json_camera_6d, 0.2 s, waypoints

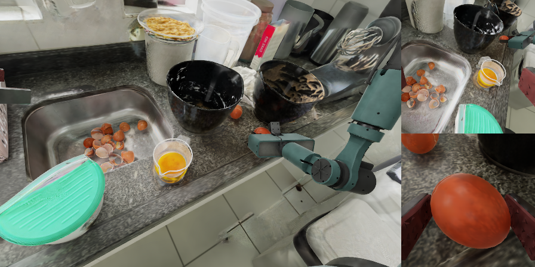R 206 4 632, -11 -25 96, 99 -2 10, 54. L -257 -64 248, 52 -11 84, 80 41 -44, 86. Base. Head -26 54. Camera 493, 18 -61 -77
{"right": {"position": [0.206, 0.004, 0.632], "rotation": [0.004, -0.969, -0.246, 0.994, -0.022, 0.105], "gripper": 0.054}, "left": {"position": [-0.257, -0.064, 0.248], "rotation": [0.296, -0.906, -0.302, 0.798, 0.408, -0.443], "gripper": 0.086}, "base": [0.000, 0.000, 0.000], "head": [-0.450, 0.950]}

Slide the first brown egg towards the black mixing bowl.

{"right": {"position": [0.203, 0.007, 0.627], "rotation": [-0.002, -0.970, -0.245, 0.994, -0.029, 0.106], "gripper": 0.050}, "left": {"position": [-0.258, -0.064, 0.248], "rotation": [0.300, -0.904, -0.305, 0.799, 0.413, -0.437], "gripper": 0.086}, "base": [0.000, 0.000, 0.000], "head": [-0.445, 0.946]}
